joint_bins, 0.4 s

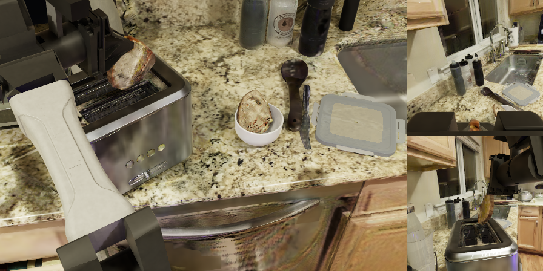R joints 22 110 123 -28 74 24, 487 28 318, 61 -79 -7, -78 -60 -17, 12. Camera -116 -11 711, 69 -10 -71, -15 -99 0

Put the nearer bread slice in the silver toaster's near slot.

130 129 129 127 130 127 36
